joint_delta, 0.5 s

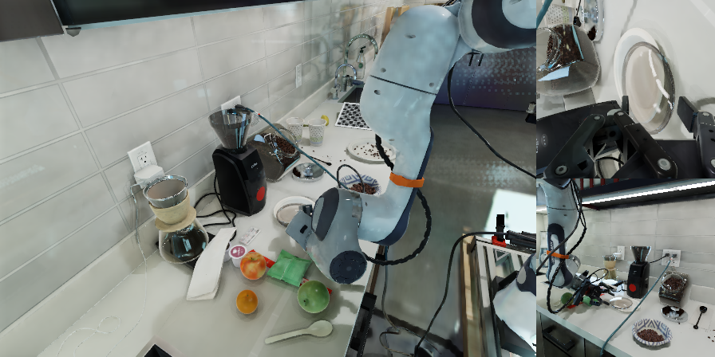R joints -12 31 24 -136 -113 113 69, 545 -53 46, 55 -69 -46, -29 36 -89, 58. Camera 302 529 622, 43 -72 -55, -88 -48 -7

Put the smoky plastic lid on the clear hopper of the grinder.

R505528482523470476511490
